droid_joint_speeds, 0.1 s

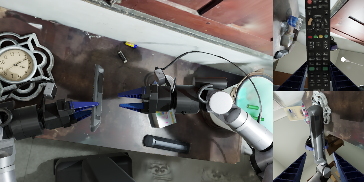R joints -38 -57 47 -105 -126 39 -54, 327 14 206, 10 92 -37, -43 -30 -85, 68. L joints -5 17 12 -84 112 90 74, 308 93 190, 24 -97 6, 38 15 91, 50. Camera 297 200 866, 8 -34 -94, -3 -94 33

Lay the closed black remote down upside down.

[-0.09, 0.19, 0.02, 0.19, 0.02, 0.11, -0.14, 0.34, 0.00, 0.13, -0.26, 0.22, 0.35, -0.11, 0.24, 0.92]
